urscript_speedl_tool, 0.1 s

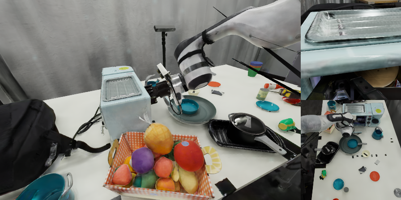R -91 289 473, -96 24 -12, -12 1 99, 64. Camera 434, -3 53 85, 100 6 0

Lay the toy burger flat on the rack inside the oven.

speedl(in_tool([0.002, -0.002, 0.010, -0.02, -0.01, -0.02]), a=5)
rq_move(185)
